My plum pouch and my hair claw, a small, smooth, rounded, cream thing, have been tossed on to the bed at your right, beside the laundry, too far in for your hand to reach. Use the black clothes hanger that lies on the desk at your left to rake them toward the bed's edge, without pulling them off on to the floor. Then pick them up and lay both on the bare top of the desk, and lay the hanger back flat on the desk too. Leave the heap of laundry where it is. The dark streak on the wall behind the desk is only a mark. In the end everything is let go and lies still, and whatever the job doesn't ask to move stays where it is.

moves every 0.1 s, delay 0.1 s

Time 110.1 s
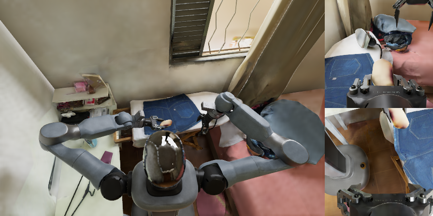C557 R551755373468595496507506600103e633687306 L501764390582552523528499404048e371686326

L429526517501485492490e471534445
L421533509501484493490e476532437
L416540497501483495490e481529432
L414545483500484497490e488524426
L414547469500484499490e495518423
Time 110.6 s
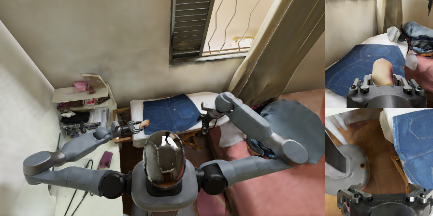C557 R551755373468595496507506600103e633687306 L462780394578542547553498415048e359701294

L416548457499484501490e503511422
L420549442497485502490e510504422
L429544433498487503490e517500425
L436540425497488504490e523493429
L445535418495489504490e528488435
